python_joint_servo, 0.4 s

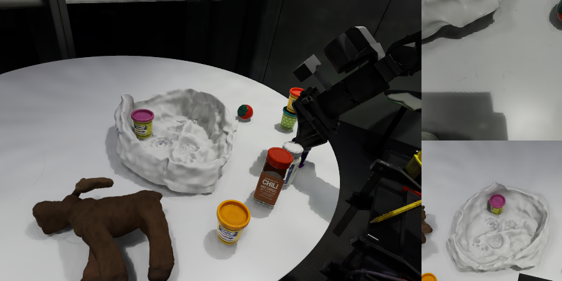R joints -10 84 36 -9 -10 -15, 298 -33 53, 56 8 -82, 14 -99 -1, 41. Camera 213 468 348, 45 -69 -57, -78 -62 13
arm.servo_j([-0.175, 1.467, 0.628, -0.151, -0.181, -0.258])
arm.gripper.move(0.041)

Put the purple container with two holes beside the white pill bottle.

arm.servo_j([-0.174, 1.465, 0.616, -0.137, -0.185, -0.273])
arm.gripper.move(0.026)
